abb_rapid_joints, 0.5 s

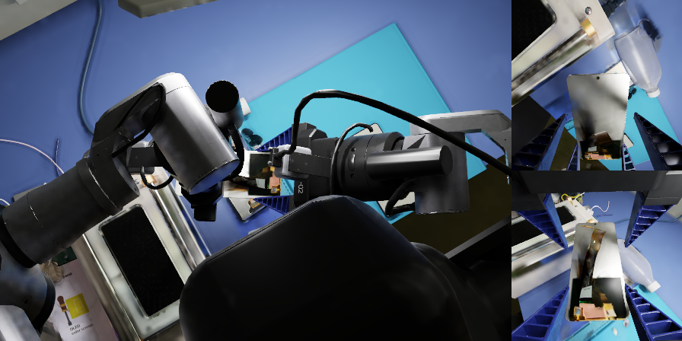R joints -4 -70 47 -134 -28 20 -80, 256 -90 152, 43 69 -57, 85 -53 0, 72. L joints -73 25 -65 -98 68 92 -54, 293 -31 162, 1 -1 -100, 85 -53 1, 91. Camera 122 -6 1163, 14 -8 -99, -49 -87 0
T_ROB_R: MoveAbsJ [-4.2,-70.3,46.9,-133.8,-27.9,20.3,-80.2], vmax, fine, tool0;
T_ROB_R: g_MoveTo 71.6;
T_ROB_L: MoveAbsJ [-73.3,24.6,-65.4,-97.5,68.2,91.9,-54.4], vmax, fine, tool0;
T_ROB_L: g_MoveTo 91.4;

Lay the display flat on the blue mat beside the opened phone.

T_ROB_R: MoveAbsJ [29.8,-69.1,25.5,-135.9,-14.7,10.9,-74.7], vmax, fine, tool0;
T_ROB_R: g_MoveTo 59.7;
T_ROB_L: MoveAbsJ [-78.8,30.4,-63.5,-101.4,76.0,93.8,-54.8], vmax, fine, tool0;
T_ROB_L: g_MoveTo 100.4;
